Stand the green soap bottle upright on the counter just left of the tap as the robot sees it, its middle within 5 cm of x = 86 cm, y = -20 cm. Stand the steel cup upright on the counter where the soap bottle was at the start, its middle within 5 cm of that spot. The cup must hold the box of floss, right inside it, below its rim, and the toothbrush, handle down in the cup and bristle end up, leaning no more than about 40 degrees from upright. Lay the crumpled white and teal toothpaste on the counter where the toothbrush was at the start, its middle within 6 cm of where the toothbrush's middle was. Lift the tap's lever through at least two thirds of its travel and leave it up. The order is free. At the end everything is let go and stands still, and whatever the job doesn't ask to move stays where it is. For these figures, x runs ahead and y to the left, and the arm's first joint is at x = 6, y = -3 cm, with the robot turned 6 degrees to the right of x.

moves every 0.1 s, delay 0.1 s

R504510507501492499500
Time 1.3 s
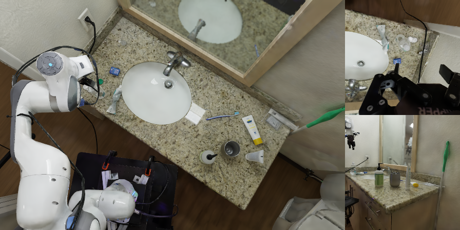C579 R400735335483596521409476534088e426661204

R507519513502484498500
R510525519503482498494
R509523518503481499494
R507520516503481499493
R508521517503482499500
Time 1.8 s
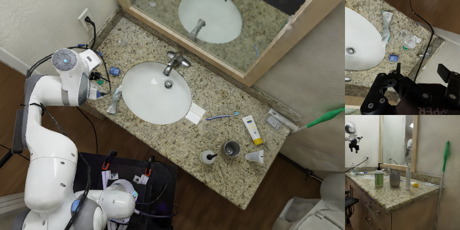C579 R405746343480596519402479500082e428661213

R508522518503482498500
R508522517503481498500
R508521517503481498495
R508521517503482499495
R508521517503482499493
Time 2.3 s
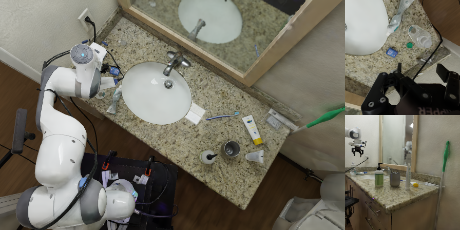C579 R409757350478596517407484468077e429662224

R509522518503481499500
R509522518503481498495
R509521518503482498500
R509521517503482498495
R509521517503482499500
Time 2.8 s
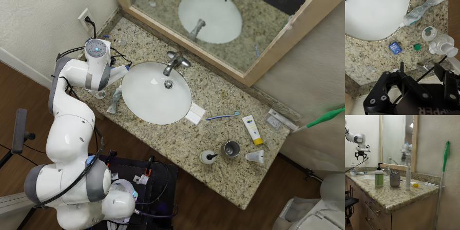C579 R413770359476596514423490437069e430666237

R509522517503482499494
R509522518503481498500
R507520516503483498495
R507516514502486499500
R506512511502489499500
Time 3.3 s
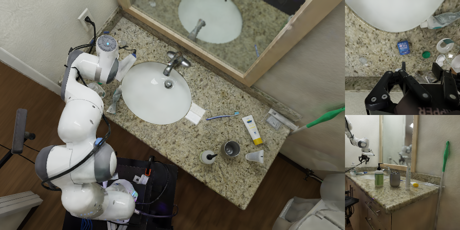C579 R418781367475596510448496415062e432672249

R504505506501494499500
R502505505501495499500
R502505505501494499500
R504508506501495499500
R504506505501495500500
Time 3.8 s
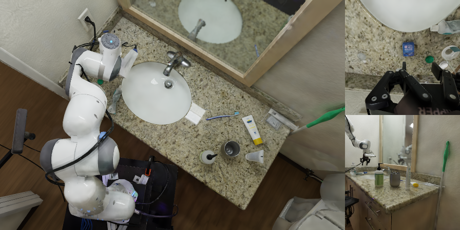C579 R420786370476597509460498408061e433675254

R502504505501495500500
R502504505500495500500
R502506505500495499500
R502503504501497499500
hold
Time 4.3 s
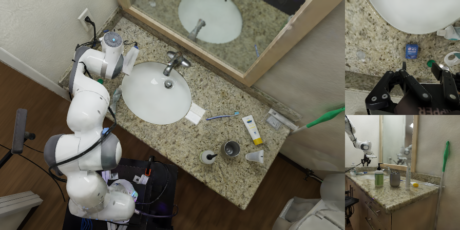C579 R421789372476597508468500405061e433677257

hold
hold
hold
R500509500502500507500
R499518502505501514500
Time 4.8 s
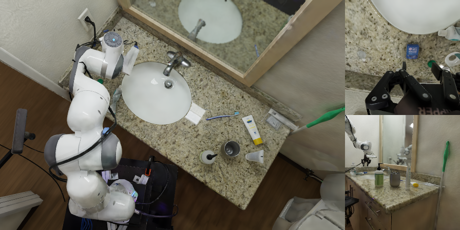C579 R420789373473596509468500405061e435678258

R500525504506501517500
R498523505506500516500
R494520505506500516500
R497520505506501516500
R499514503504501510500
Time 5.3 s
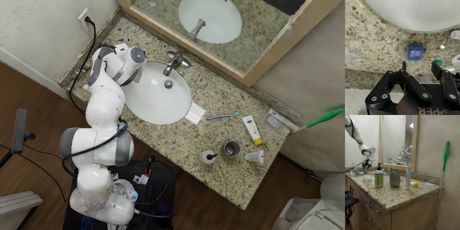C579 R420800374448584517467499406061e442682262

R498510503503501505500
R496508503502500503500
R498513502502500504500
R502509502501500503500
R500505503
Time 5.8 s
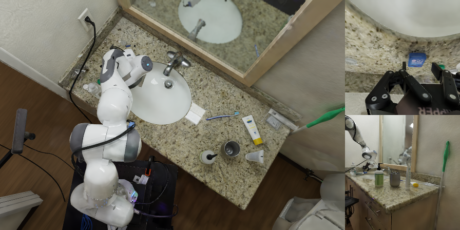C579 R420807374440577521466500406061e447686265

R497504502
R499508501
R501509501
R500507502501501501500
R500504502
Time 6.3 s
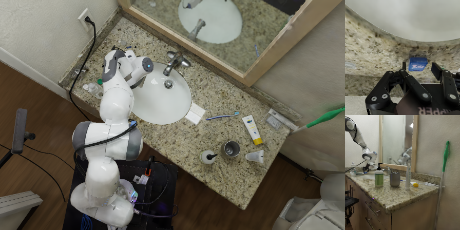C579 R419810374440577521466500406061e448688266

R500502501501500501460
R500501501500500500460
R499501501500500500460
R500501501500500500460
R500501501500500500461
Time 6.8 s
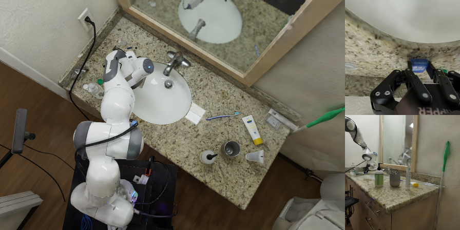C579 R419811375440577522466500406039e449688267

R500501501500500500461
R500501500500500500461
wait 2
R503485498499501500490
R506469496
R515466488497503499490
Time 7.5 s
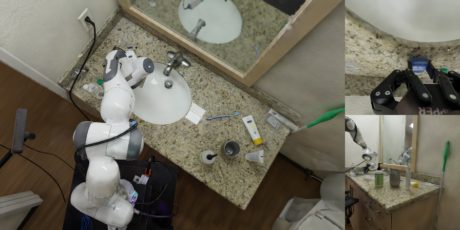C579 R420805375440577522465500406039e448686265

R523477480496506498490
R528492477495507497490
R528492478495507497490
R526492480496507498490
R526493479496507498490
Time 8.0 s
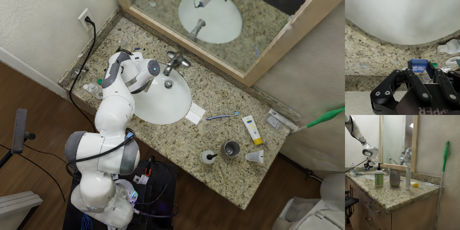C579 R434798365446581523453494412039e447678255

R527493479495507498490
R526492480495507498490
R526492479495507498490
R527493478495507497490
R526493478495506497490
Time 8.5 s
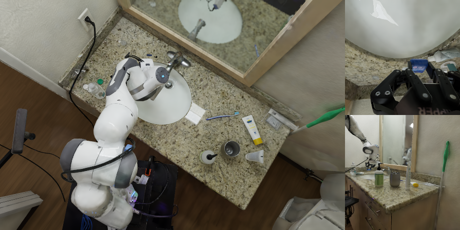C579 R449796355453585523441489420039e447673248

R525492479496506498490
R527493478496507498490
R527493479495507498490
R525492479495507498490
R526492480495507498490
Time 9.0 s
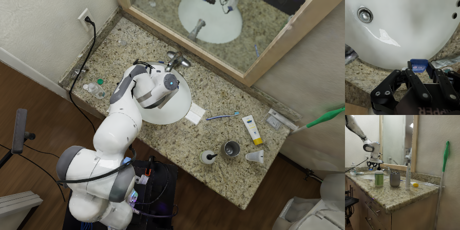C579 R463793345459589522431485429039e446669241

R527493478495507497490
R526493479495507498490
R526493479495507498490
R526493479496506498490
R526492479496506497490
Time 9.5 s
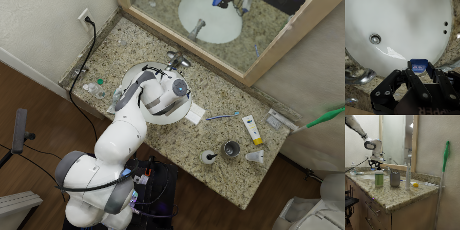C579 R477790336465592519422483439039e446667236

R524493479495507498490
R525493479495507498490
R527493479495507498490
R527492479495507498490
R526492479495507498490
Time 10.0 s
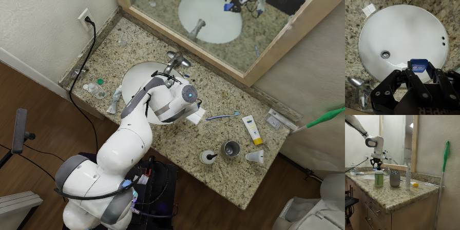C579 R491787325471594516414482451039e447666232

R526493480495507498490
R526493480495507497490
R526493480495507498490
R526492479496507498490
R526492479496507498490
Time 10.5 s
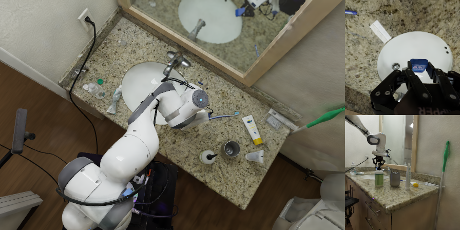C579 R507784314478597511408482466039e448665229

R526492480495507498490
R525493480495507498490
R527493480495507498490
R527494479495507498490
R527493480495506498490
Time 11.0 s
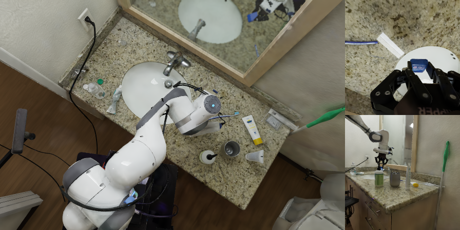C579 R520781305482598506404484479039e450665228

R527493480495507498490
R526493480495507498490
R526493480495507498490
R526493481495507498490
R527494480495507498490
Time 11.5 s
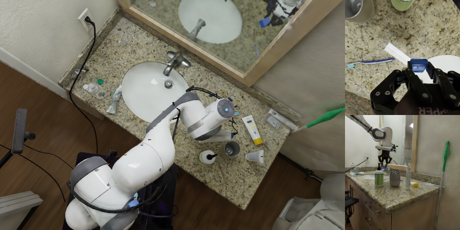C579 R536778293487599499401487494039e454667229

R527494480495507498490
R527493480495507498490
R527492481495507498490
R526493481495507498490
R526494480496507498490
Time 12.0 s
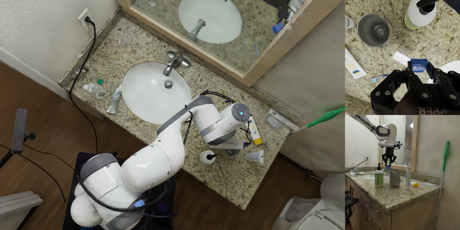C579 R549775284491599493401491507039e459669230

R526493480496507498490
R527492479495507498490
R525493482495507498490
R520495486496506498490
R516495488497504499490
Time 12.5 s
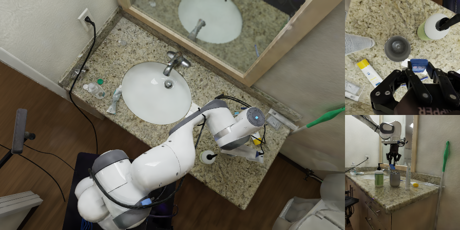C579 R563773274493599486402496520039e464672232

R508496493
R507497494499502500490
R507497494499503499490
R509496492498503499490
R507497494
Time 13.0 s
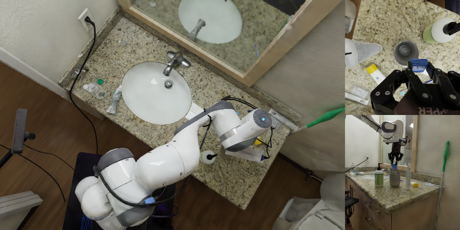C579 R569772271494598484403498525039e466673233

R505498495499502500490
R505498495
R505497494499502499490
R506497496
R503498497
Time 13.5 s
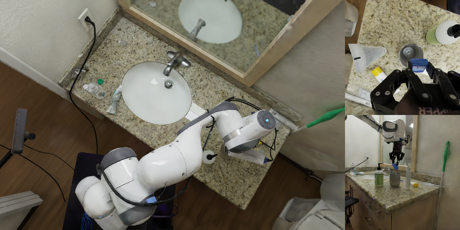C579 R572771268495598482404500527039e468674234

R501498499
R499498499
R499498499
R499499499
hold
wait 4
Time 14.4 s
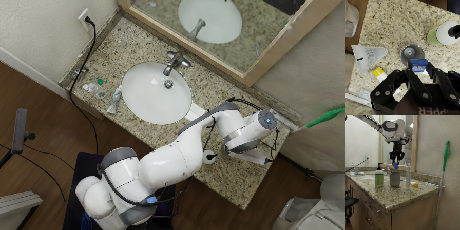C579 R572771268495598482404500528039e468675234

hold
R501509497
R502518494
R504524493
R504523495
R502518499
R501517500
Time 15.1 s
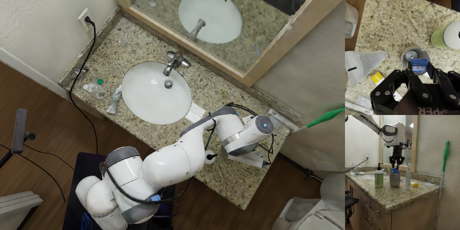C579 R573780265495598481404500528039e470676235

R501516501
R501517500
R500515499
R500513499
R500510499
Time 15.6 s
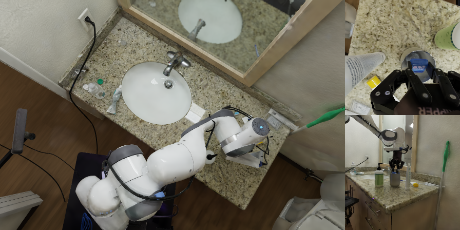C579 R573788264495598481404500528039e472678236

R501509499
R501508499
R501507500
R500508500
R500507500
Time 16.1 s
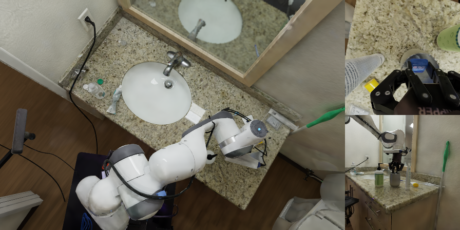C579 R572792263495598481404500528039e473678237

R501504500
R501501501
R501501501500500500514
R500502501
R501502501
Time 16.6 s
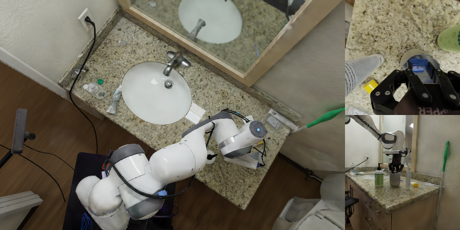C579 R572793263495598481404500528044e473679237

R501501501500500500496
hold
hold
hold
hold
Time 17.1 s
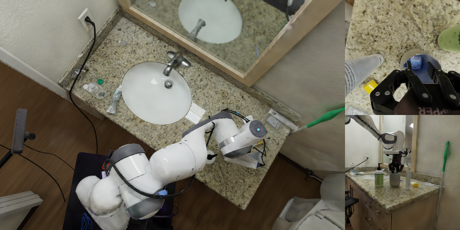C579 R573794263495598481404500528040e473678237

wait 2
R501487503
R501473505
R498463505500502500500
R496464503500502500500
R488469497504507497505
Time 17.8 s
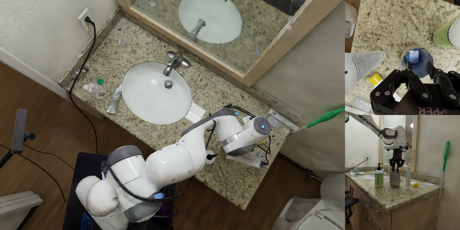C579 R573781266495598483404500529040e468675233

R479471492507512495505
R470473488509513494505
R470477489508514493500
R472480490508514493500
R472479488508513493500
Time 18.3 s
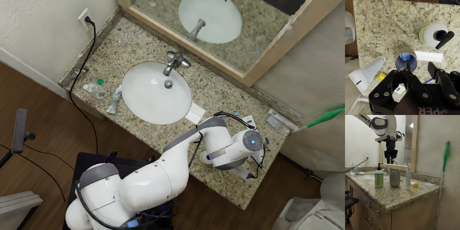C579 R562767262502600496414503551046e454665220

R472478488509513493505
R472480489508514493505
R475489490507513494506
R480495491506510495500
R484498493505508496500
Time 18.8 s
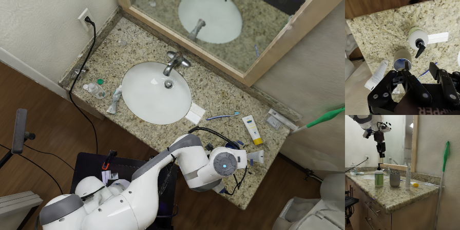C579 R549757257514598510430503571052e435661202

R490499496502504498500
R491501496502504498500
R493503496502505498500
R490502496503504497500
R491501497502503498500
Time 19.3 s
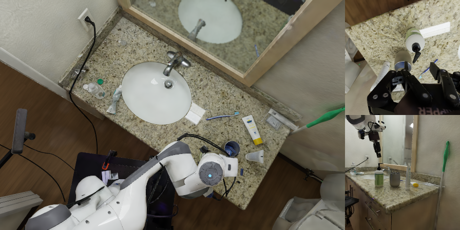C579 R543757254520597515438501578053e427661195

R493501496502503498500
R493502496501504498500
R492502497502504498500
R494502498
R498501498
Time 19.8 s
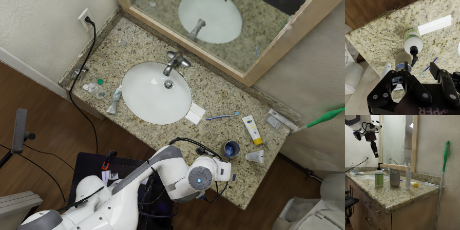C579 R540758253523596517443500582053e423662193

hold
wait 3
R503511502
R507521505
R509528507
R508525507
